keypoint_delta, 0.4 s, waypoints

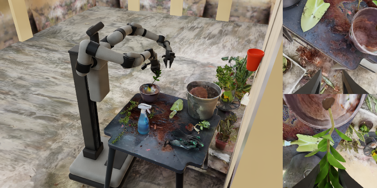R 129 1049 1810, 28 96 1, 10 -4 99, 25. L 223 1067 1963, -6 77 -63, -98 -16 -10, 28. Camera 1299, 0 56 83, 100 0 0

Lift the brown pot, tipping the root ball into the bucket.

R495556499499499504498500495 L499500500498499498507499499
